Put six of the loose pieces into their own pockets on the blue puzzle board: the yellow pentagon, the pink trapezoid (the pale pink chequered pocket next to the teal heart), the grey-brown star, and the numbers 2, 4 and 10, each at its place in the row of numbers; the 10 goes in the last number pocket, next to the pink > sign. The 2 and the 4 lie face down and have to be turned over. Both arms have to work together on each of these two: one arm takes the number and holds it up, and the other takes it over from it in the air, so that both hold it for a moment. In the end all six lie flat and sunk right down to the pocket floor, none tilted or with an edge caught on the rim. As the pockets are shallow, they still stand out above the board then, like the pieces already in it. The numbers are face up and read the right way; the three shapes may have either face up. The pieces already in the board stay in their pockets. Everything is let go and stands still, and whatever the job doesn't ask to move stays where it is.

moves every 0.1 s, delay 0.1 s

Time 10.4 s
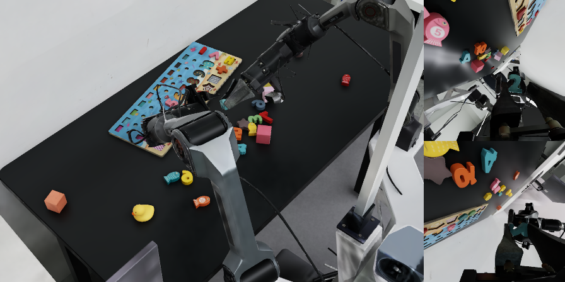C549 R504747497426540446520436426036 L504746495559539571468431565045

L507500504
L506500504
L504500502
hold
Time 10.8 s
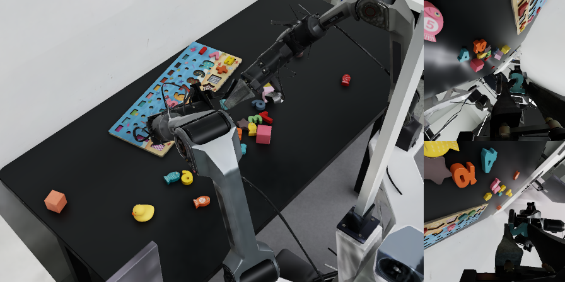C549 R504747497426540446520436426036 L506746496559539571468431565045

hold
hold
L499501501
hold
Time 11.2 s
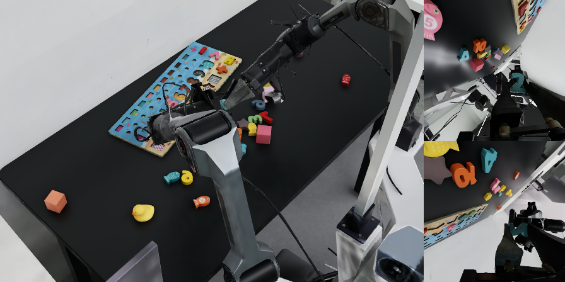C549 R504747497426540446520436426036 L506746496559540571468431565045

hold
hold
hold
L500500500500500500460
